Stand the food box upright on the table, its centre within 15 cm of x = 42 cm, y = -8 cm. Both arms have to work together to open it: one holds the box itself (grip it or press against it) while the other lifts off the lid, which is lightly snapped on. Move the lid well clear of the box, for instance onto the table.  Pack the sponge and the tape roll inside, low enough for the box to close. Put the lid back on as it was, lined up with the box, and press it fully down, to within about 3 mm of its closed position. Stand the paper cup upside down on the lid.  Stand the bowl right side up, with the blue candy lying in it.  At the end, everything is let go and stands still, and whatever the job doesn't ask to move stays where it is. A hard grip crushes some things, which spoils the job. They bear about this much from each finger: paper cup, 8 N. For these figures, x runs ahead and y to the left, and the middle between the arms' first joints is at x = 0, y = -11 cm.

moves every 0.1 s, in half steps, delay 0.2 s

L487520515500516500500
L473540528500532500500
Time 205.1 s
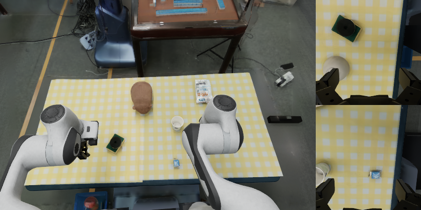C563 R550713317499600495505496400085e556626201 L423711310499600499507499400085e431626193

L453570550500552500500
L438598565498568500500
L433616573498578500500
L433626575496582500500
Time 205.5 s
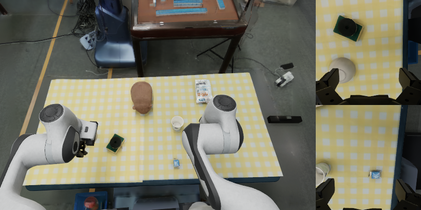C563 R550713317499600495505496400085e556626201 L419714313499600501491500400085e430624197

L435626577496584500500
L433622580496586502500
L430616584498586502500
L428614588498588504500
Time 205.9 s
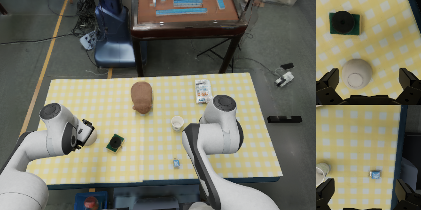C563 R550713317499600495505496400085e556626201 L408733324501600501449501414085e425620217

L430612588498586502500
L432614588498584502500
L443602581498572500500
L452590572498562500500
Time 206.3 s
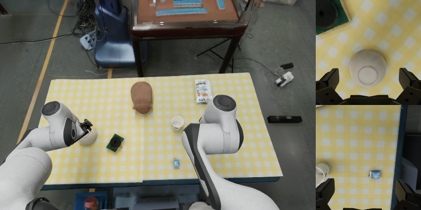C563 R550713317499600495505496400085e556626201 L397748334500600501418500443085e423620238

L467564553498542500500
L478544540500528500500
L486524527502516500500
L492512517502510498500
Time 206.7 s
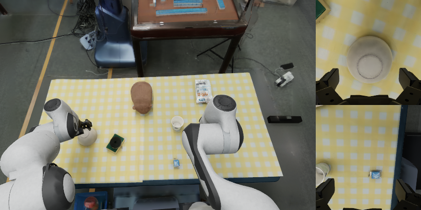C563 R550713317499600495505496400085e556626201 L391758342499600499406499465085e423623254

L495506510
L497504506
L498506504
L498506504
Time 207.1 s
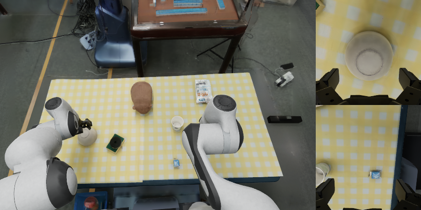C563 R550713317499600495505496400085e556626201 L391759343499600499405499469085e423624257

L498506504
L496506504
L498504504
L498502502
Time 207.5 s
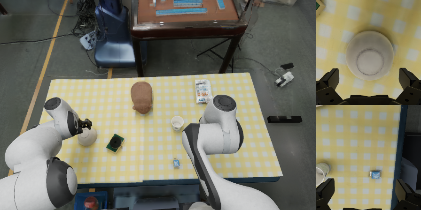C563 R550713317499600495505496400085e556626201 L391759344500600500405500469085e423625257

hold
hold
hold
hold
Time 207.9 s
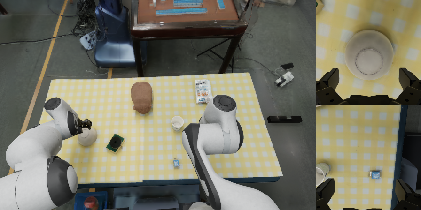C563 R550713317499600495505496400085e556626201 L390760344500600500405500469085e423625258

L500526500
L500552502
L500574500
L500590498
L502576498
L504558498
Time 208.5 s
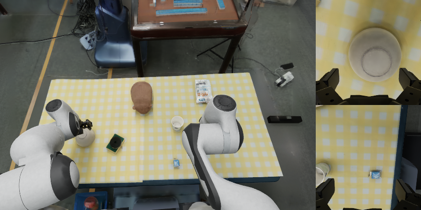C563 R550713317499600495505496400085e556626201 L390767344500600500405500469085e423627263

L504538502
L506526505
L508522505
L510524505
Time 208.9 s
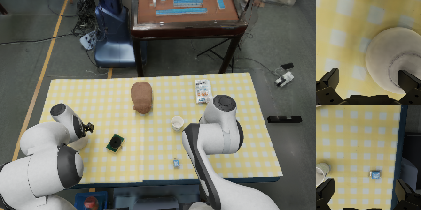C563 R550713317499600495505496400085e556626201 L389774344500600500405500469085e423630268

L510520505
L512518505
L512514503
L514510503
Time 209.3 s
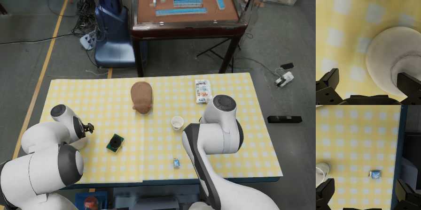C563 R550713317499600495505496400085e556626201 L388776344500600500405500469085e422631270

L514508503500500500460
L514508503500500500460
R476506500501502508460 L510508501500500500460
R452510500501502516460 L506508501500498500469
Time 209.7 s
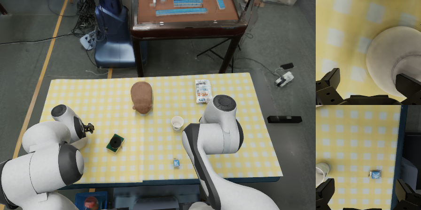C563 R550713317499600495505496400085e556626202 L389776344500600500405500470073e422631270

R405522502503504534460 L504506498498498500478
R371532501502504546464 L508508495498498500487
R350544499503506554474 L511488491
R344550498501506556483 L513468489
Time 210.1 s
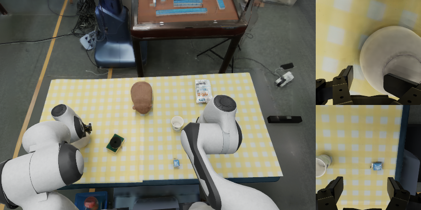C563 R540714317486599497504498400053e558626202 L389776345499600501405500469042e422631270

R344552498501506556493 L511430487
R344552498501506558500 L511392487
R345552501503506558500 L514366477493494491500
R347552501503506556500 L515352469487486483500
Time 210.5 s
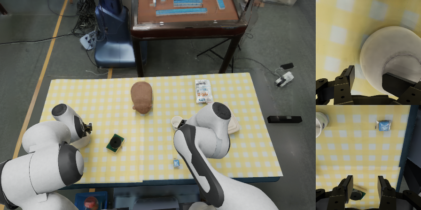C563 R515719318458591500501500400036e563625206 L390773345500600500405500469042e422630267

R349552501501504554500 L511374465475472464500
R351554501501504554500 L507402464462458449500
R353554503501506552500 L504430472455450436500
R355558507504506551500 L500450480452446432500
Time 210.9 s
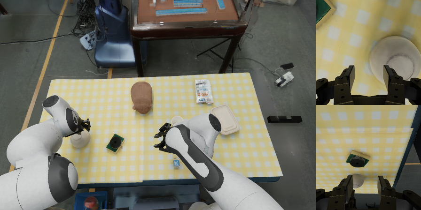C563 R491723317431573503497502400036e567622218 L395757342516598491410511459042e421626261

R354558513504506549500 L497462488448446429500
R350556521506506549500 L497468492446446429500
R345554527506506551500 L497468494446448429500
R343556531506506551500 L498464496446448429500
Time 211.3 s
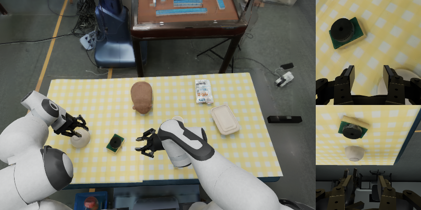C563 R469728315413549507493501400036e561619234 L398751338555581480433528431042e415631267

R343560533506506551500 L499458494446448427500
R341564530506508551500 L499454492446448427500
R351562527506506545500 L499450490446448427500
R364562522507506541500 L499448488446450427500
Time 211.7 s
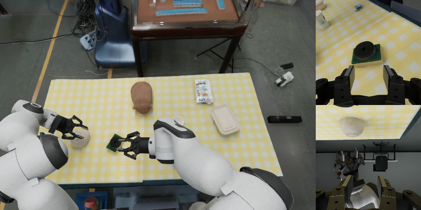C563 R446731316403522511489500401036e543621251 L400748337586549483467527410042e405641277

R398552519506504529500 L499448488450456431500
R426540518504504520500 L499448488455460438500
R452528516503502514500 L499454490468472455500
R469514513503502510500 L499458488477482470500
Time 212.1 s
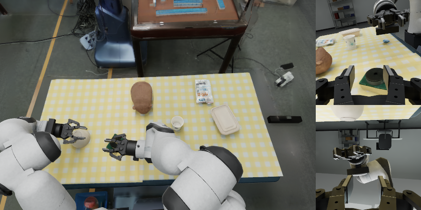C563 R430738317401505512487499401036e526628263 L401745336599513500499510401042e395649281

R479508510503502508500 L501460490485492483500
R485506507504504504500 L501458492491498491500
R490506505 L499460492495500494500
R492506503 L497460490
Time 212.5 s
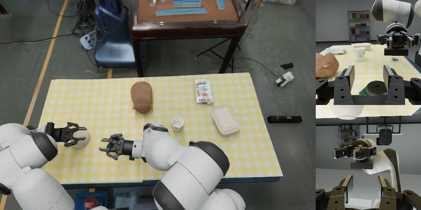C563 R427739319401502513487499401036e522631266 L402745335600502508508502400042e391653282

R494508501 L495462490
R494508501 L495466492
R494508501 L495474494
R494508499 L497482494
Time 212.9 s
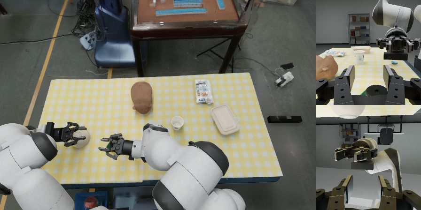C563 R427739319401501514486500401036e521632266 L402742335600499507507500400042e391652281

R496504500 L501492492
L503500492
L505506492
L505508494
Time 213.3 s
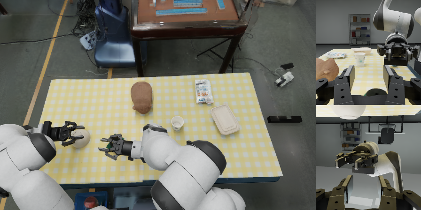C563 R426740319401501514486500401036e520632267 L401739335600499508508500400042e392650280

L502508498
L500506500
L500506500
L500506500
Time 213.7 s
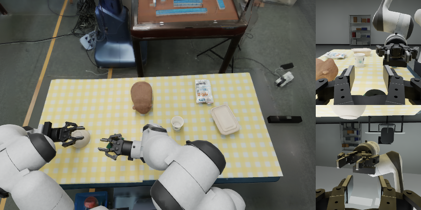C563 R426740319401501514486500401036e520632267 L402739334600499508508499400042e392650280

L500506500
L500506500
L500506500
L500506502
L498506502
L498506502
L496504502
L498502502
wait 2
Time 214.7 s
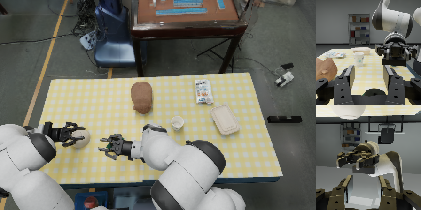C563 R426740319401500514486500401036e520632267 L401739334600500507507500400042e392650280

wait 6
L492512501511512517540
L484520505521524534540
L473526510533538555540
L469526515540546568532
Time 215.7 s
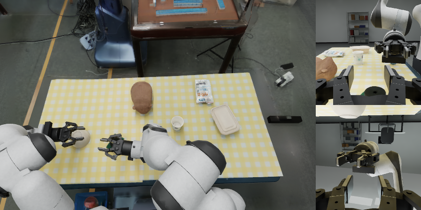C563 R426740319401500514486500401036e520632267 L400742334600506503503504400053e393650280

L466522517546550574523
L467518515548552574515
L467516511548552574506
L467518507548550574500
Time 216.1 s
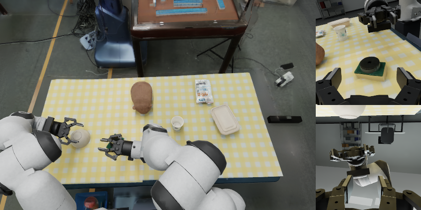C563 R426740319401500514486500401036e520632267 L395749336589542484473520406085e400646280

L470520501550550573500
L476522494550548571500
L481522486548548570500
L484524481548548570500
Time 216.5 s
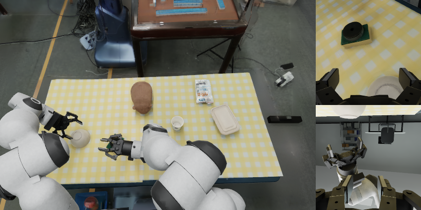C563 R426740319401500514486500401036e520632267 L387754341558578477439523424085e409638275

L484530479546548568500
L484538477546548566500
L490538473538538551500
L497534470529528539500
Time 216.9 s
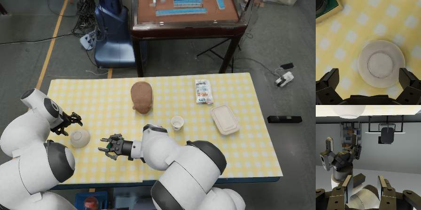C563 R426740319401500514486500401036e520632267 L381759345517598488414509449085e417630268

L503518468518516522500
L503506470511506509500
L504494472506500503500
L504490476
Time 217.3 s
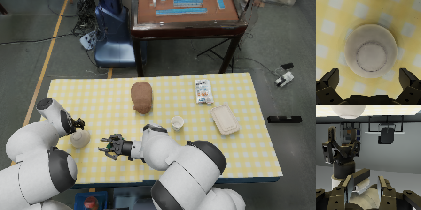C563 R426740319401500514486500401036e520632267 L379765344500600498407499462085e420628264

L506490478
L508492479
L510494479
L507496485
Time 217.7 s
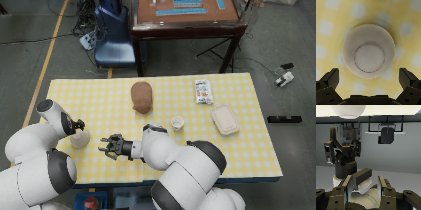C563 R426740319401500514486500401036e520632267 L379764343499600499407499462085e420627262

L505498492
hold
hold
L500502504
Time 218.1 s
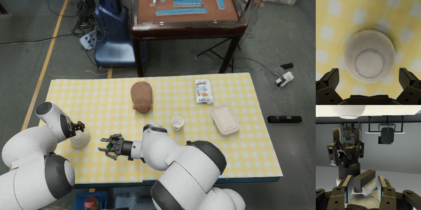C563 R426740319401501514486500401036e520632267 L380763340500600500408500462085e420626260

L498502504
L498502504
L498502504
L498502504
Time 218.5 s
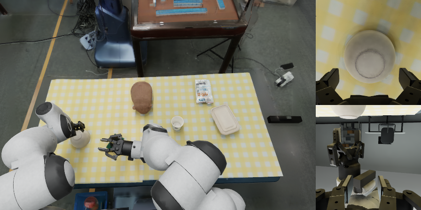C563 R426740319401501514486500401036e520632267 L380763340500600500408500461085e420626260

L498502504
L498502504
L498502504
L498502504
L498502504
L498502504
L498502504
L498504504
L498504502
hold
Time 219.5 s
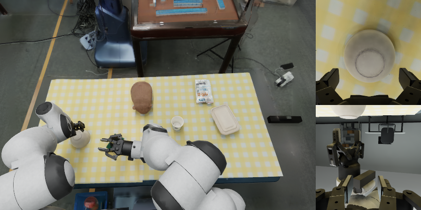C563 R426740319401501514486500401036e520632267 L380763341500600500408500461085e420626260

hold
hold
hold
hold
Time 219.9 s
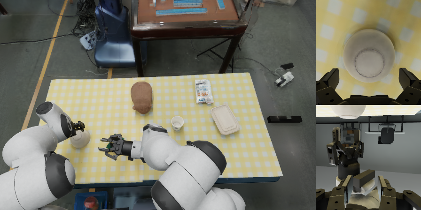C563 R426740319401501514486500401036e520632267 L380763341499600500408499461085e420626261

hold
L500520498
L500540498
L500558498
L500570498
L504560500
L502546500
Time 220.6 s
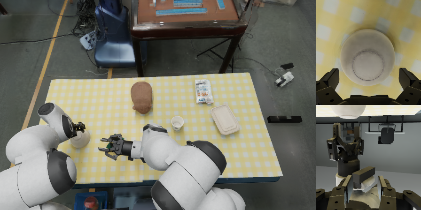C563 R426740319401501514486500401036e520632267 L380769341498600499408498461085e420628264

L500530502
L500520504505500494500
L498516504505500494500
L500516504504500496500
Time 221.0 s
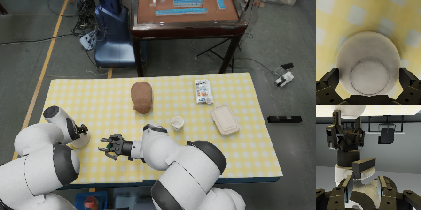C563 R426740319401501514486500401036e520632267 L380775340498600498408497460085e420631269

L500514504
L500510504
L500510502
L500508502
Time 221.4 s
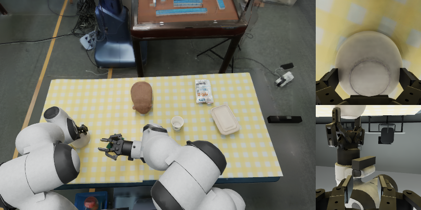C563 R426740319401501514486500401036e520632267 L380776340498600499408498460085e420631270

L500508502
L500508502
L500508502
L500508502
L500508502
